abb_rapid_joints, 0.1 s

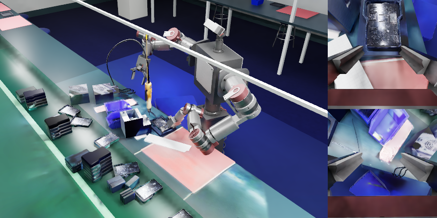R joints 137 -28 -87 -123 84 130 12, 324 -463 197, 33 1 -94, 62 -76 20, 82. L joints 37 91 4 -93 -29 58 -43, 237 -70 20, 14 -55 -83, -97 -24 0, 82. Camera 823 1473 1320, -28 -78 -56, -94 34 0
T_ROB_R: MoveAbsJ [136.6,-27.6,-86.6,-122.6,83.5,130.2,11.8], vmax, fine, tool0;
T_ROB_R: g_MoveTo 81.8;
T_ROB_L: MoveAbsJ [36.6,91.4,3.6,-92.5,-29.2,58.3,-42.7], vmax, fine, tool0;
T_ROB_L: g_MoveTo 81.8;

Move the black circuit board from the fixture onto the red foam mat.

T_ROB_R: MoveAbsJ [137.4,-28.3,-86.9,-122.9,83.5,130.9,12.3], vmax, fine, tool0;
T_ROB_L: MoveAbsJ [36.8,91.2,3.6,-92.5,-29.1,57.7,-42.4], vmax, fine, tool0;
